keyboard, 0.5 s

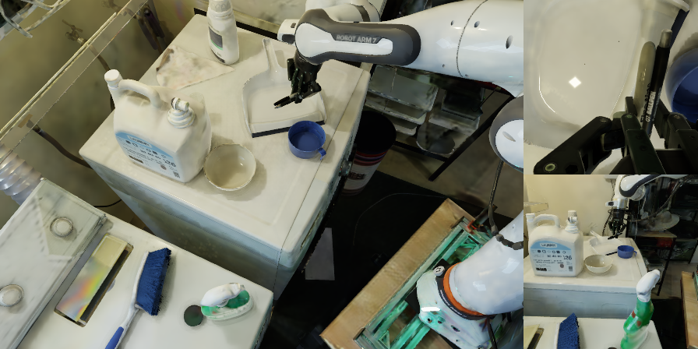R 98 739 630, -15 98 -10, 47 -2 -88, 22. Camera 969, 0 89 46, 100 0 0

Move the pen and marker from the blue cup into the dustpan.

> a16 f40 w22 j1 x22
